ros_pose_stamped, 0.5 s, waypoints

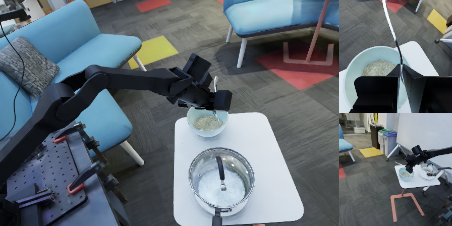R 652 14 122, 64 1 -77, 37 -88 30, 2. Camera 322 -390 628, 27 66 -70, 84 -52 -18
pose: {position: {x: 0.6519, y: 0.0143, z: 0.1218}, orientation: {x: 0.911, y: 0.234, z: 0.329, w: 0.081}}
gripper: {position: 0.0018}

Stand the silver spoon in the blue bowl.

pose: {position: {x: 0.6513, y: 0.0199, z: 0.1178}, orientation: {x: 0.915, y: 0.225, z: 0.327, w: 0.070}}
gripper: {position: 0.0000}
